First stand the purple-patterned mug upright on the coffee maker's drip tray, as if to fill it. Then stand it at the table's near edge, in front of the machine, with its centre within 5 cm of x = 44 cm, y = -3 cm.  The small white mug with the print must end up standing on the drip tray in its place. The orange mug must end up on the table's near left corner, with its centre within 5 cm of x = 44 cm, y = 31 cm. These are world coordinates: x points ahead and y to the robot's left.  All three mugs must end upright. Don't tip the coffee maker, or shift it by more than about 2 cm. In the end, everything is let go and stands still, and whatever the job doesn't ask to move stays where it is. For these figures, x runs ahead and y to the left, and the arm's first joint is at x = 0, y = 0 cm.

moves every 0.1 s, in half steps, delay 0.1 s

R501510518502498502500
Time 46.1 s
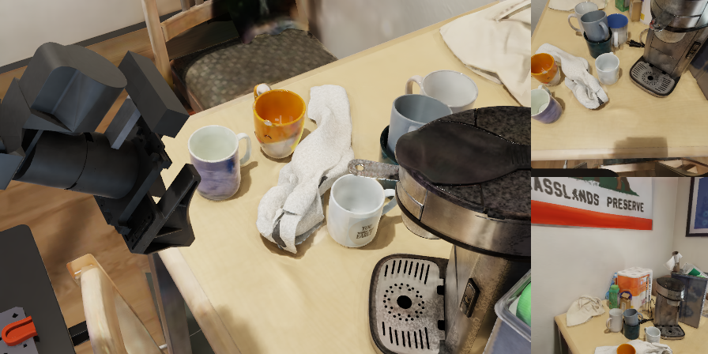C548 R477642364566566536547500412074

R503518536502494502500
R503534560505488505500
R503556575504484509500
R502574577503484516500
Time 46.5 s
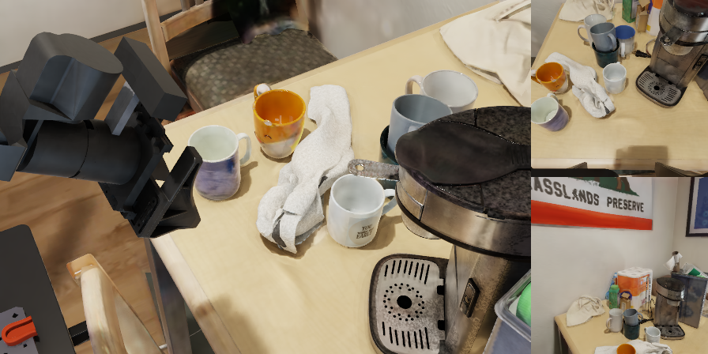C548 R478641370568561541551501414074

R496584578501482518500
R492588579502480520500
R491588573502482520500
R488590567500482520500
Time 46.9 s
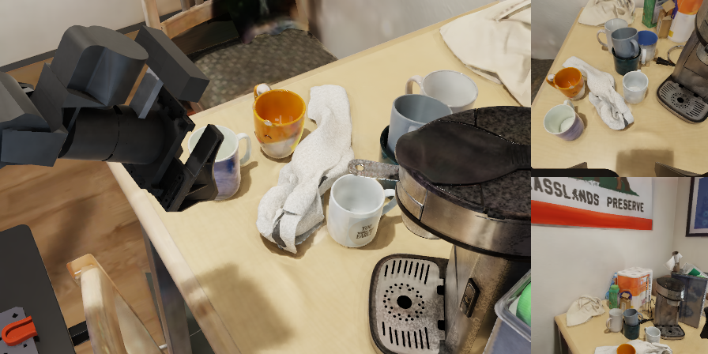C548 R481646384563559551559506420074

R487588565499482518500
R485580552497484519500
R482572538497488517500
R484560525497490515500
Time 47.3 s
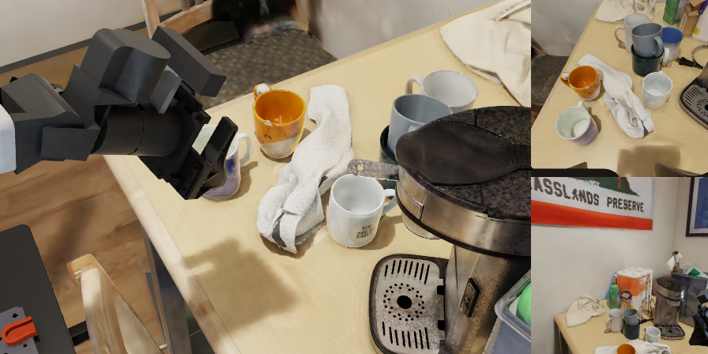C548 R482652393558560556564509424074

R486554523496492513500
R487570543499488514500
R491578565501482514500
R488578555499484516500
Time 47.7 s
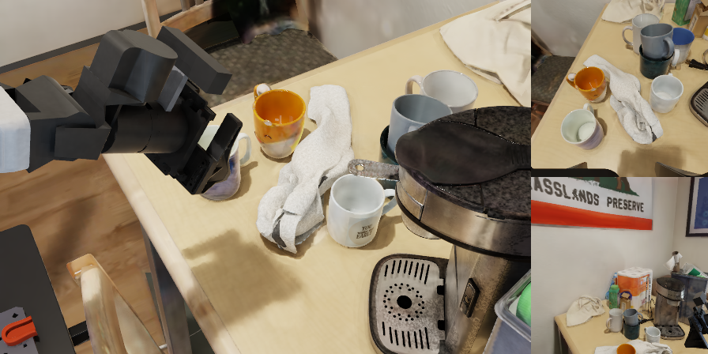C548 R482654398555558560567511427074

R488576559499482516500
R494564568503482514500
R496564576502480512500
R490556559502484512500
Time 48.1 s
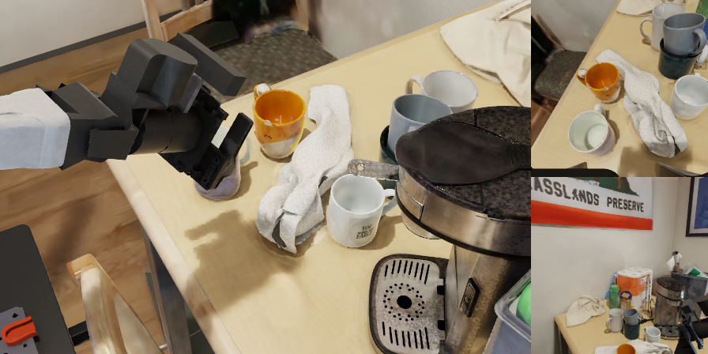C548 R483663409547559565573515434074

R492550548502486510500
R495544542502488510500
R497544541500490510500
R492546536498490511500
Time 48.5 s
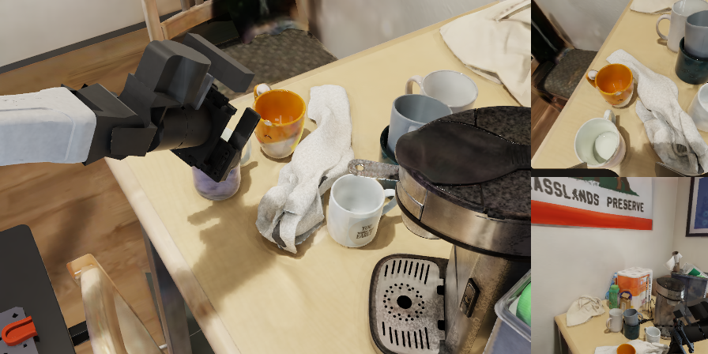C548 R484666414543559569576517437074

R492544532499492508500
R492538524499494508500
R493538520497494509500
R495540519497494509500
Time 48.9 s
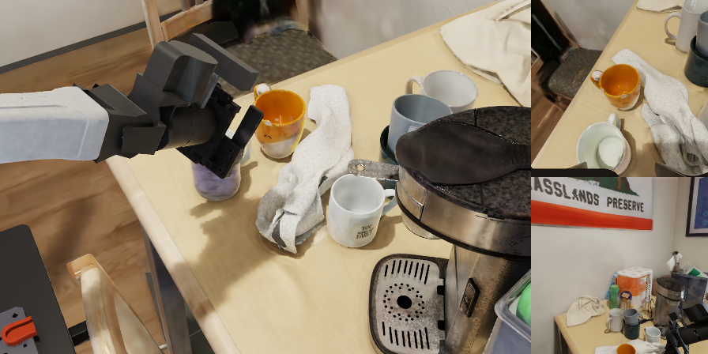C548 R484669418541558570577518439074

R496542521497496507500
R494544521497496507500
R493542520497496509500
R494538513497496509500
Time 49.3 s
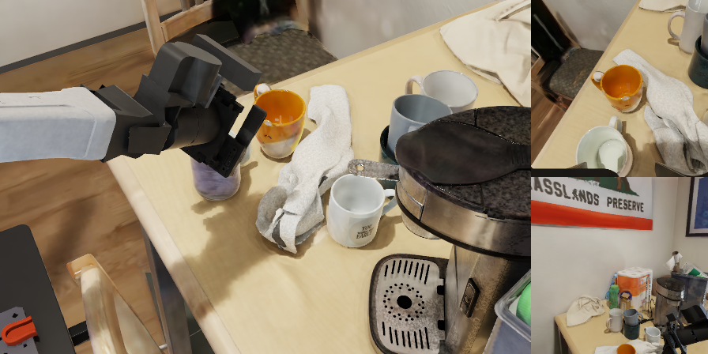C548 R485670420540558571578519440074

R494534509497496507500
R493532507497496507500
R493532507495498507500
R493532507495498507500
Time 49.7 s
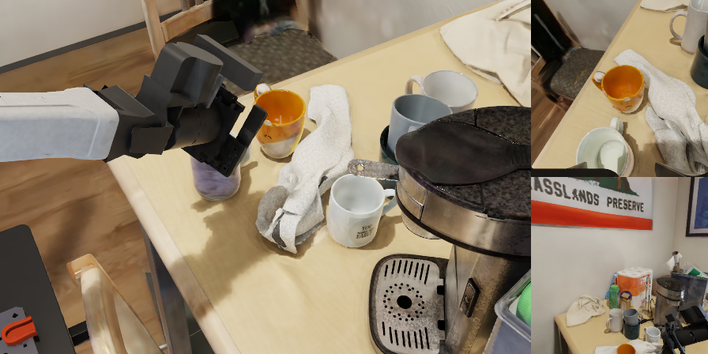C548 R485671421540558571578519441074

R493532505495498507500
R491530504495498507500
R490520502497498505500
R492510501
